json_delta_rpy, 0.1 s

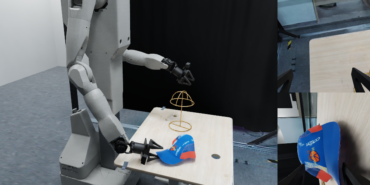R 470 -325 51, 90 36 -23, -21 -9 -97, 55. L 524 279 272, 86 -4 -51, -11 -99 -11, 89. Base. Camera 750 -1377 785, -33 88 -34, 94 35 0

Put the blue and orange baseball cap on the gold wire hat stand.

{"right": {"position": {"x": 2.0, "y": 1.6, "z": -3.5}, "rotation": {"roll": -0.1, "pitch": 0.4, "yaw": 0.0}, "grip": 0.62}}
